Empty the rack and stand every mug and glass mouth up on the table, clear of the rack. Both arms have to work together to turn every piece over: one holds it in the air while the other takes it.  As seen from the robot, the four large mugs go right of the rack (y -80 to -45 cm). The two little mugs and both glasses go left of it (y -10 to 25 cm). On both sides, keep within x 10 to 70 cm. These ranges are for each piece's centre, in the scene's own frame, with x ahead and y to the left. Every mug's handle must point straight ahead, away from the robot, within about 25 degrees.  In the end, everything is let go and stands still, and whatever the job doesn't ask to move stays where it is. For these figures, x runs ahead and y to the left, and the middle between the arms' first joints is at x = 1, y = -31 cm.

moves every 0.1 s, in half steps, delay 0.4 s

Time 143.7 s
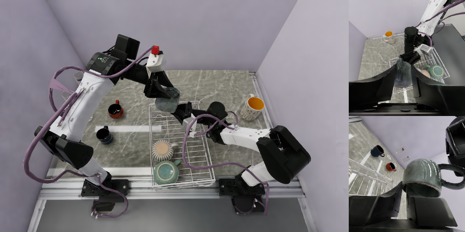C559 R502653346401490508513414549009 L504615343595531490486508401043

R538570628439542466492 L503480442497478534500
R550578614436542466492 L517522453485470546500
R561582604435542464492 L518546467476460551500
R571584586434542462492 L515564489476452554500
R577582573434540462492 L518588508471450557500
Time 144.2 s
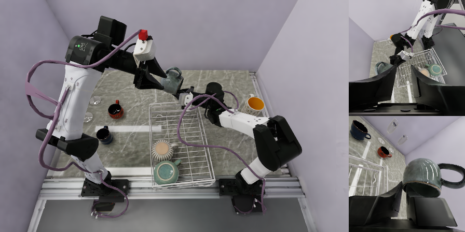C559 R506654373405506531517425564009 L501601337594534493487515402043

R587578554434540462492 L521604520472448558500
R595578540434538462492 L524612525472450558500
R603578518432538463492 L521618525476452558500
R606576503431536461492 L518622519479454559500
R611576479431534461492 L516628516481456559494
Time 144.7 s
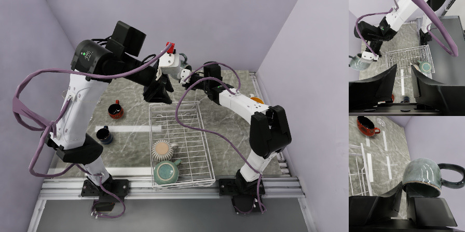C559 R517659393420534550524442578009 L508609328582557500499501400043

R612572465428532461492 L515630514484460560494
R615570442427530459492 L512632512489462560500
R616568430426530460492 L505632509491466561500
R618570408423528459492 L498632504494468561500
R618568392418526460492 L494626501498472559500
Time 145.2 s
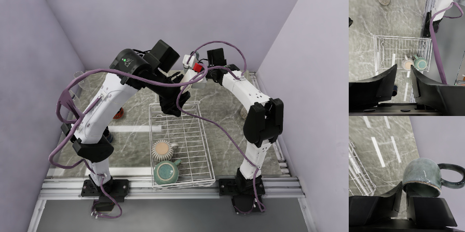C559 R535664400443563552534460585009 L515629327560580503518490402038

R613570376414522460492 L485626497499474561500
R609570365410520460492 L478624494500478560500
R597578348406516462492 L468612493501480557500
R587582340404514466492 L463600492502484552500
R565588349412510473492 L464580498504488542500
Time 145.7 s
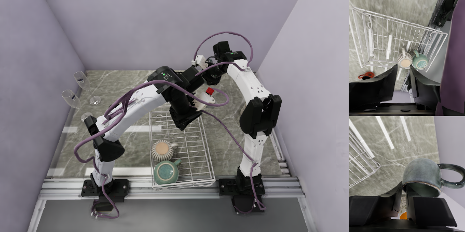C559 R554669394467588535543480588009 L517652324530595501533490406038

R547588362421506479492 L468566500505490532500
R529582388436504486492 L480554509508492521500
R520576407447504489492 L486546513509494516500
R516552424457504493492 L493530516511496510500
R512532433464504493492 L496518516510496508500
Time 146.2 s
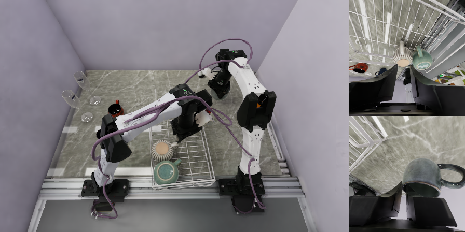C559 R567680379485599503548505588009 L512669319505600496539495408038

R512520437466504494492 L495510515510496508500
R513516435467504496492 L494510513510496508500
R512516433466504494492 L493510511510496508500
R512516433466504494492 L491510512510496508500
R512514437469504495492 L492508510507496508500
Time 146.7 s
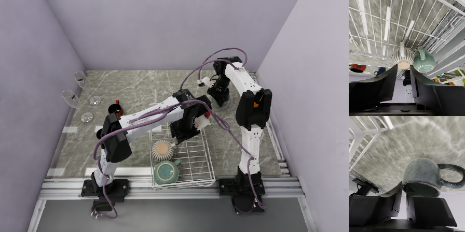C559 R567687376486599494548512587009 L512674319502600496541496409038

R512508445472502496492 L492508507504498507500
R509502453477502497492 L496506505
R507494464483500498492 L498506501
R504492475487500498492 L500506500
R502492483493500500492 L502504499
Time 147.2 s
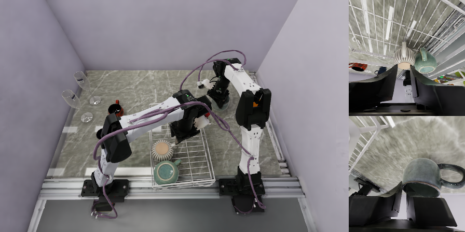C559 R568690373487599488549517586009 L511674321500600500542500409038

R501494490
hold
hold
hold
hold
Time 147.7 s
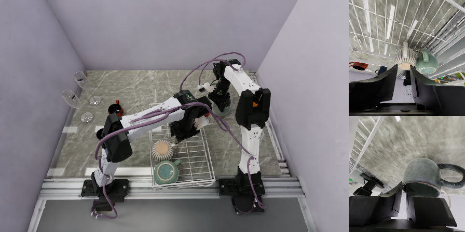C559 R569689368489597481550523584009 L511675321498600501542501409038

R499506503 L502510499
R501516502504504502492 L502520499
R499520503505504504492 L501548497498498501500
R498522508507506505492 L501568497499496503500
R496512516510506506492 L504580500
R492506518513504506492 L509580504
R491504517513504506492 L513570506503498494500
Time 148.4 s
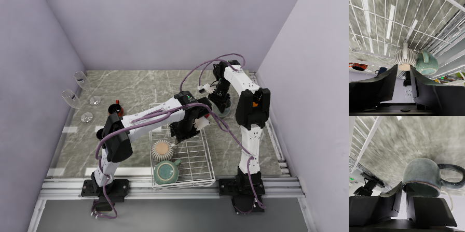C559 R569692366489597478550525583009 L510678321497600500542501409038

R490504515511504507492 L514562508505498493500
R490502515511502507492 L514546508505498493500
R490506515510502508492 L511538507503498494500
R490508515508502507492 L508524507
R490510515508502507492 L505514504
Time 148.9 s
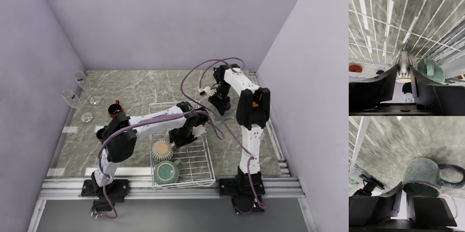C559 R570695366489597479552524582009 L509693320495600498543501410038

R490510515508502507492 L502508503
R490510515508502507492 L501504502
R490510515508502507492
R490510515508502507492 L497504499
R491510512507502508492 L497504499
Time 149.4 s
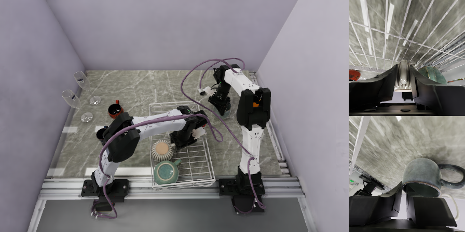C559 R570695366488597480552523582009 L511697321498600500543501410038

R491508512506502506492
R491508512506500506492
R493508511505500504492
R494506510
R494506510
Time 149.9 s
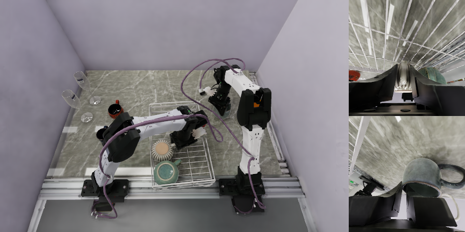C559 R570695366488597481553523582009 L511697320498600500544501410038

R494506510504498502539 L500500500500500500462
R494506510504498502539 L500500500500500500462
R496504509504498502533 L500500500500502500477
L500500500500502500485
R500500496 L500500500500502500485
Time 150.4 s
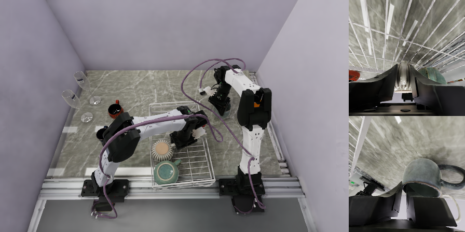C559 R569696367486598483553522582029 L511697320498600500544501410020

R500500493 L500500500500502500485
R500500496
R502482499500498500500 L505486504
R506466503503498501500 L512474509
R512424512513498502500 L525448515
R516384523523500503500 L536422523
R502356524538492517500 L542396529497502488490
R484340516549486529500 L538382529492502479490
